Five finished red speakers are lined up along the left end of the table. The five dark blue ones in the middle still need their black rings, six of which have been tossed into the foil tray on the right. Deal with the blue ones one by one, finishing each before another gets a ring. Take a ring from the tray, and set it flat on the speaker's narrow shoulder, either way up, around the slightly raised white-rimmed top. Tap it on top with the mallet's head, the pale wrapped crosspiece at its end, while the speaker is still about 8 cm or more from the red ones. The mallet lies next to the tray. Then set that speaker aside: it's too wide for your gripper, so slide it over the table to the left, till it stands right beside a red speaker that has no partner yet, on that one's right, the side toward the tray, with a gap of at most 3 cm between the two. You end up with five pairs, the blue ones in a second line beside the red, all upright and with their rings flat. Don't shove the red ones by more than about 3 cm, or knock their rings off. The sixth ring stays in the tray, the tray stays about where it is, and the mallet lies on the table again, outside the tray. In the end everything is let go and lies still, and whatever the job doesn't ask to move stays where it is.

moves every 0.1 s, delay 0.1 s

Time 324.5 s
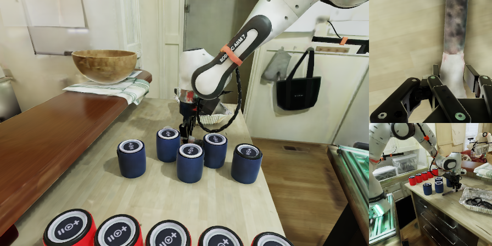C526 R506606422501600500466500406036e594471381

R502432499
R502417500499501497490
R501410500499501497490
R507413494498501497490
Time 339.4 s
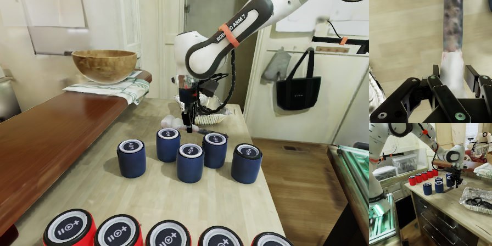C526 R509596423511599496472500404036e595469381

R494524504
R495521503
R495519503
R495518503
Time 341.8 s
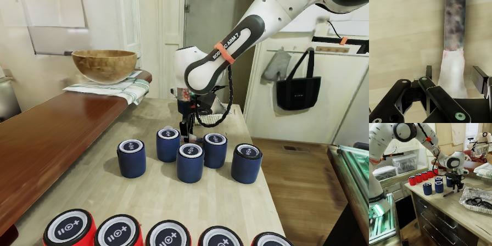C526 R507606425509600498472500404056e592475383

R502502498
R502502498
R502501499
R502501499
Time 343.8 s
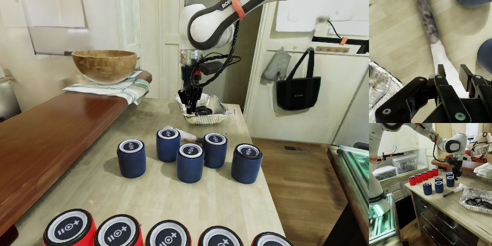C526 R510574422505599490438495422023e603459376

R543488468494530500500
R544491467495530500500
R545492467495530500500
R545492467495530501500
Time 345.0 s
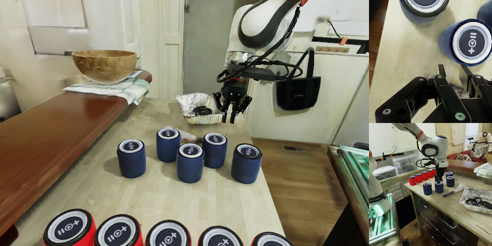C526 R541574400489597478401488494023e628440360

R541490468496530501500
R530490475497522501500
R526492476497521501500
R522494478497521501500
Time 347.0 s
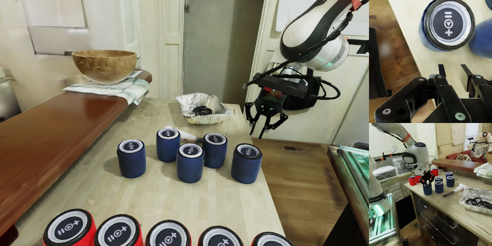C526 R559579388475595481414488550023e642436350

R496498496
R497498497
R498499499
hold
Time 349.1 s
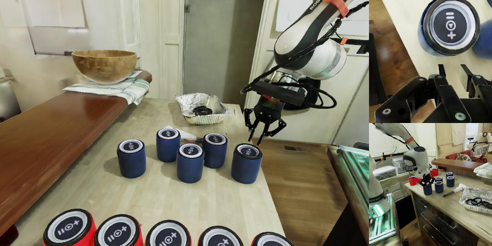C526 R559587387473594480416488554023e634438354

R496551502
R496543503
R496539501501497499500
R495534500501497499500
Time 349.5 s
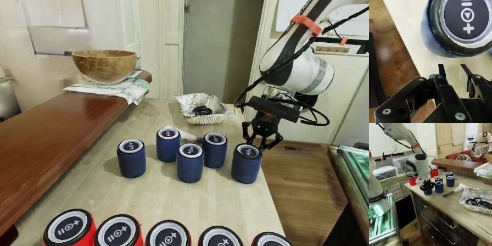C526 R558598386474594480416488553023e624442360

R493524496
R492517493
R490510488
R488506484
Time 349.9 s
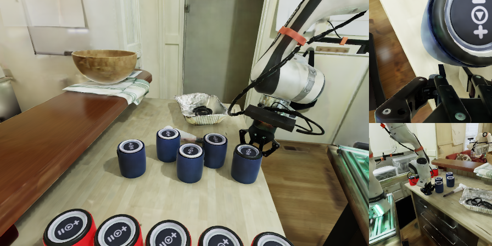C526 R557602384474594480416488553023e618444362

R484504475
R479504466
R477504461
R477504459
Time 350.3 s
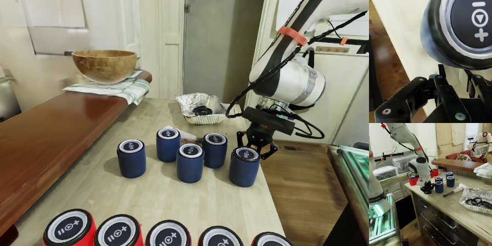C526 R552602378474594480415487551023e617445360

R478505460
R479505461
R479505463
R478505463
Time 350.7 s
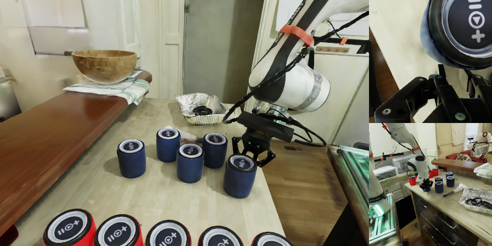C526 R546601368474594480415487551023e615445357

R478506461
R478506461
R478506462
R478506461
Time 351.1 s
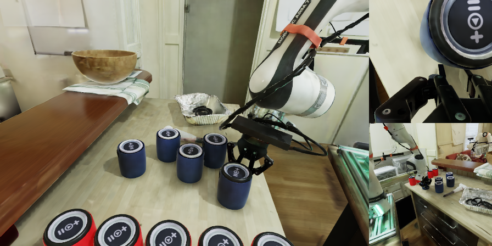C526 R540600358474594480415487552023e613446354

R477506461
R478506462
R484507472
R485507474
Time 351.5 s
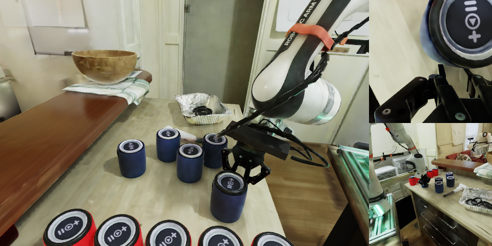C526 R534599349474594480415487552023e611447351

R486507476
R487507477
R489507480
R490507483
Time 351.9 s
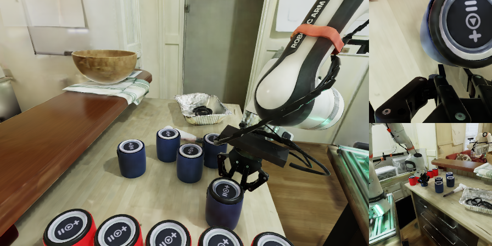C526 R531599343474594480415488552023e609447349

R492507486
R492508487
R492508487
R492508486
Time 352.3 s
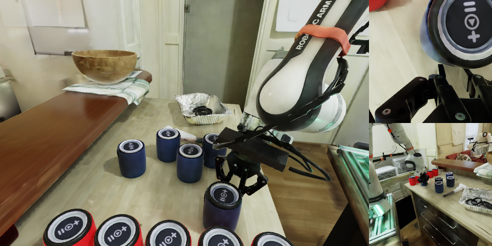C526 R530599341474594480415488552023e608448348

R491507485
R493507487
R494507490
R496508493
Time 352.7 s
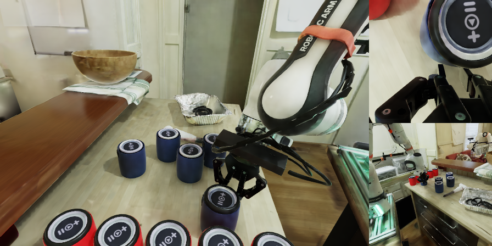C526 R528599338474594480415487552023e608448347

R497508494
R497508494
R497508494
R497507494
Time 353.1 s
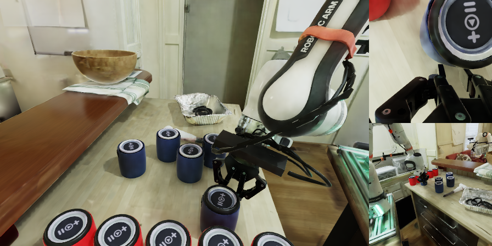C526 R528599338474595480415488552023e607448346

R498506495
R499503498
hold
R501499502
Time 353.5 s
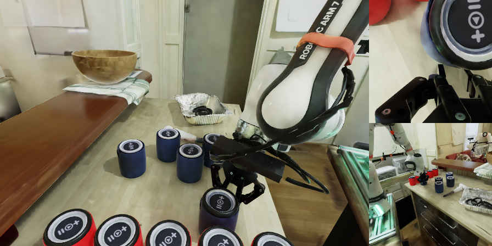C526 R527601336475595480415488551023e605450346

R501498502
R501498502
R501498502
R501498502
R501498502
R501498502
R501498502
R501498502
R501498502
R501498502
R501498501
R501498501
R502498501
R502499501
R502499500
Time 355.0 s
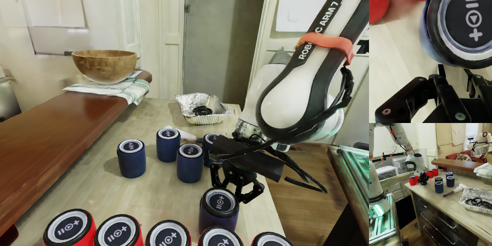C526 R527601337475595480415488552023e605450346

R503500500
R503500499
R503500499
R502500499
hold
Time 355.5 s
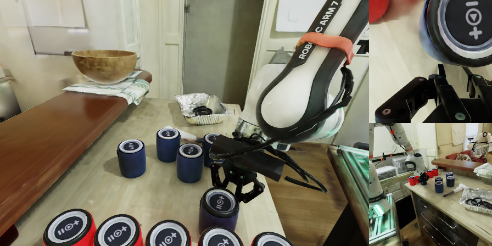C526 R527601337475595480415488552023e606449346

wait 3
R504490505
R508480511
R512458515
R515439517
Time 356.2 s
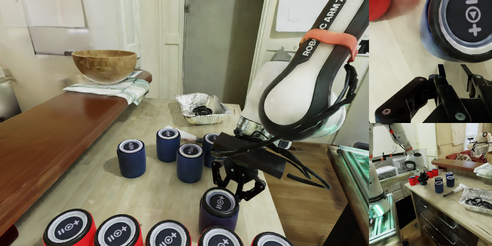C526 R528598339475595481414488550023e611446346

R517425519502499499500
R519417520505496498500
R516433527507495498500
R512451534507495498500
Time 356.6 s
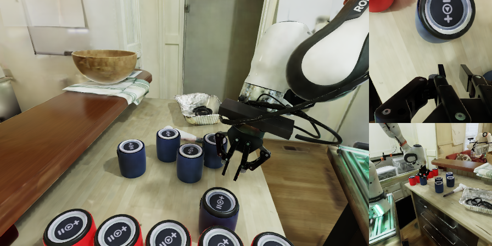C526 R530577346477596483412487545023e628439346

R507468541507495498500
R502484534505496498500
R497493537505496498500
R492497540505496498500
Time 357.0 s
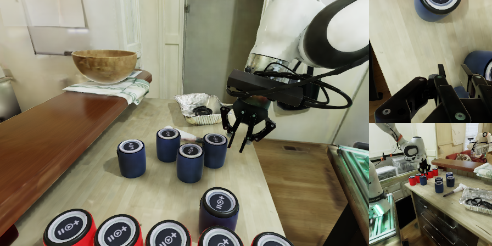C526 R533569357479597488410485540023e639436347

R488498546506494498500
R487498540505494498500
R485499542505494498500
R483501544505493497500
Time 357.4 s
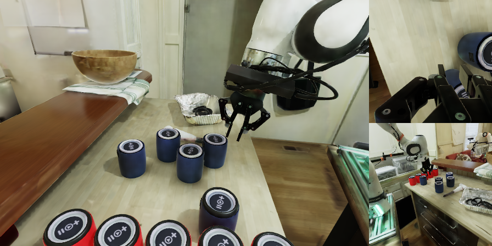C526 R533567368480598493408484535023e639437349

R482502549506492497500
R482504543505493497500
R482504545505493497500
R482504546505493497500
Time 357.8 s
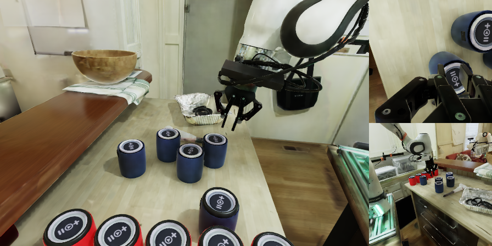C526 R532566380482598497406484529023e636437351

R481504551506492497500
R483504544505494498500
R483504546505493497500
R483504547505493497500
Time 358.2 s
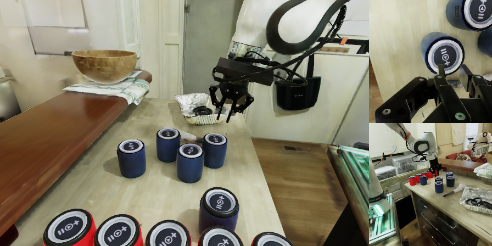C526 R530565392484599501404484524023e633438354

R482504552506492497500
R483504545505493497500
R483505547506493497500
R482505548506493497500
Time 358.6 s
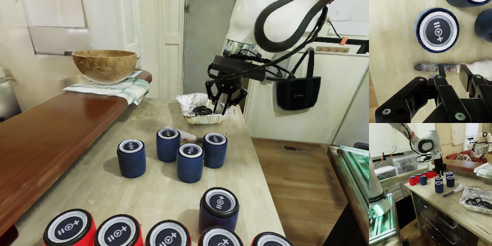C526 R529565403485599505403484517023e629439356

R482505553507492497500
R484505546505493497500
R484506548506493497500
R483505550506492497500
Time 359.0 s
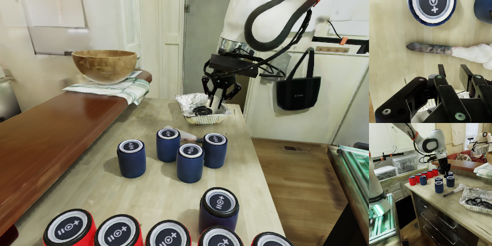C526 R527564415486599509402485511023e625441359

R482505554507492496500
R484505546506493497500
R484506548506493497500
R483507550506492496500
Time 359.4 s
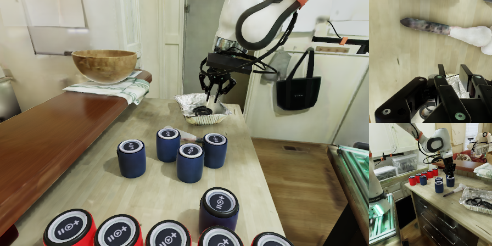C526 R525563427486598514401485505023e621443362

R483506555507492496500
R484507548506493497500
R484510549506493497500
R484513550507492496500
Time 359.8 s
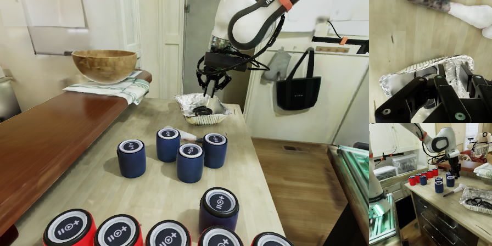C526 R524563440487597518401487499023e617446366

R483515555508491496500
R484515547507492497500
R483520548507492497500
R483523546507492498500
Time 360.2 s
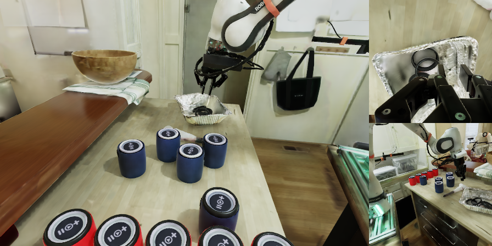C526 R523565451489597522401490493023e613449370

R482524545507492498500
R483524542507492498500
R484521536507493499500
R484520531506494499500
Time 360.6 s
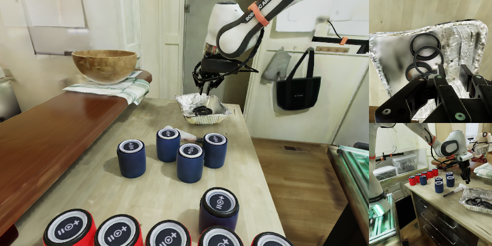C526 R522569460489596526401492488023e609453374

R485518526505494499500
R486517523505495499500
R487516521505495500500
R487515520505495500500
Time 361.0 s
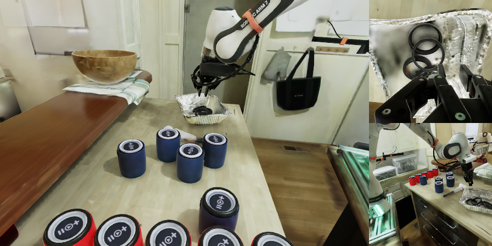C526 R521572465489596528401493485023e606456377

R488515519504495500500
R489515519504495499500
R489514517504496499500
R488512515504496500500
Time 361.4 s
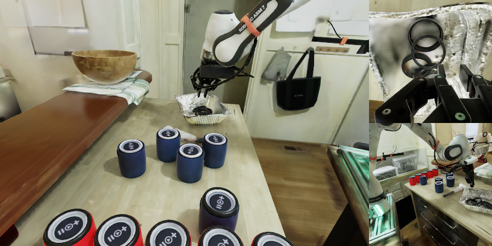C526 R521574467489595529402494484023e605458378

R488511513503497500500
R489509511503497500500
R490508511503497500500
R490508510503497500500
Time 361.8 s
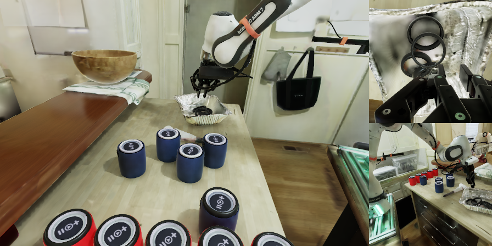C526 R520574468489595529402494483023e604459378

R490509510503497500500
R491508509503497500500
R494507507
R496504504
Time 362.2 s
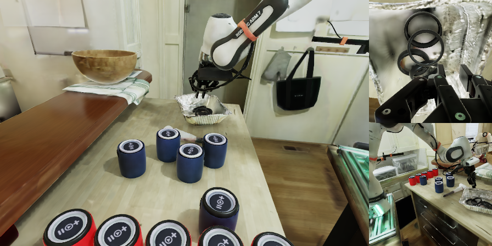C526 R518576470488594531402494481023e603460379

R498500501
R499497499
R500496498
R502497497
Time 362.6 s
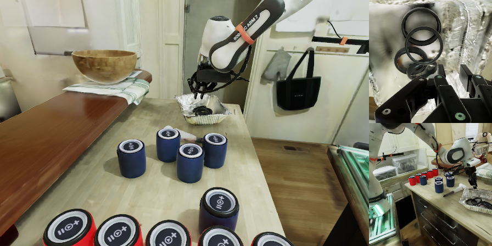C526 R517577471488594532402494480023e602462380

R503499497
R503499497
R503499497
R503499497
R503499497
R503499497
R503499497
R503499497
R503499497
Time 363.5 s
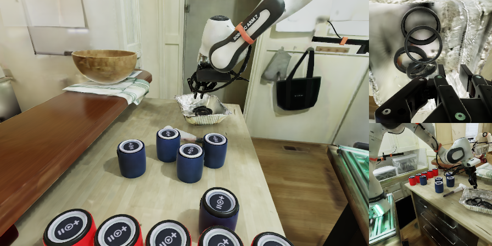C526 R517577471488594532402494480023e602462380

R502499498
R501499498
hold
hold
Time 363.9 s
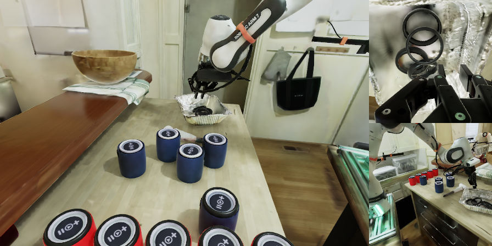C526 R518576470488594532402494480023e602461379

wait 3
R499510503
R498520505
R497533508499500500500
R494543512
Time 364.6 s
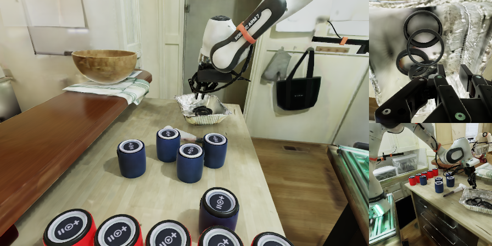C526 R519578469489595531402495480023e601462380

R492537513
R489537515
R486533516500500504500
R485530516499500504500
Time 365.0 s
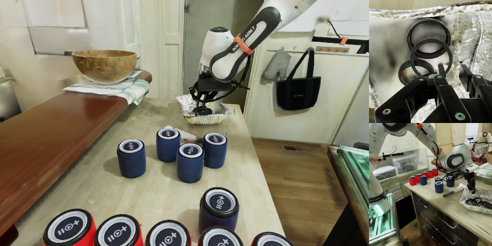C526 R520588470490595530402496480023e599466382

R485527516499500504500
R485525516500499503500
R485522515500499503500
R485517513500499503500
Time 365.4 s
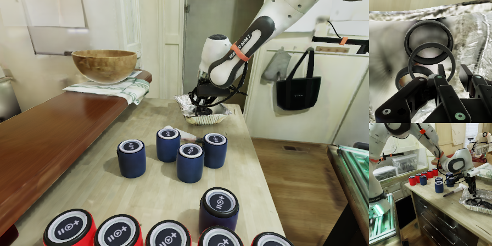C526 R520594472490595530402496481023e597470385

R485516512500499503500
R486515512500499503500
R487516512500499503500
R487517512500499503500
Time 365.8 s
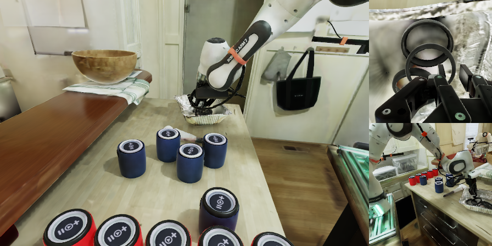C526 R519596473490595530402496481023e596472386

R488516511500499503500
R488514510500499503500
R488511509500498503500
R488509509500498503500
